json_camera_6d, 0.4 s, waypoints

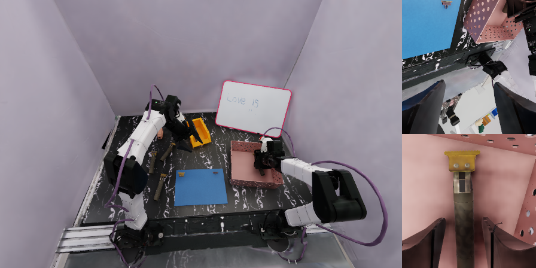R 330 168 912, -7 6 100, 99 -8 7, 45. L -28 46 727, 57 49 65, 77 -60 -22, 59. Camera 826, 1 -64 -76
{"right": {"position": [0.330, 0.168, 0.912], "rotation": [-0.079, -0.996, 0.049, 0.994, -0.075, 0.074], "gripper": 0.045}, "left": {"position": [-0.028, 0.046, 0.727], "rotation": [-0.288, -0.626, 0.725, 0.768, -0.603, -0.216], "gripper": 0.059}}

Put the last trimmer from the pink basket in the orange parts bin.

{"right": {"position": [0.328, 0.165, 0.923], "rotation": [-0.084, -0.996, 0.004, 0.993, -0.083, 0.079], "gripper": 0.045}, "left": {"position": [-0.022, 0.051, 0.728], "rotation": [-0.274, -0.627, 0.729, 0.775, -0.593, -0.218], "gripper": 0.060}}
